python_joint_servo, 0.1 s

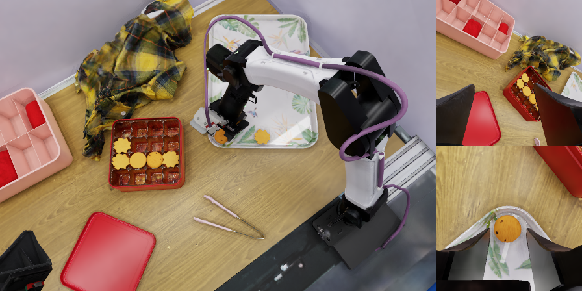R joints 10 121 87 -61 -39 -98, 357 -156 39, -18 61 -77, 96 28 0, 52. L joints -5 45 47 -17 -6 -33, 306 280 290, 96 3 -27, 17 -85 50, 84. Camera 150 -5 752, 24 -16 -96, -58 -82 -1
right.servo_j([0.183, 2.107, 1.519, -1.064, -0.684, -1.714])
right.gripper.move(0.052)
left.servo_j([-0.090, 0.792, 0.828, -0.301, -0.110, -0.574])
left.gripper.move(0.084)

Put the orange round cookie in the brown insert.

right.servo_j([0.188, 2.123, 1.484, -1.010, -0.678, -1.694])
right.gripper.move(0.051)
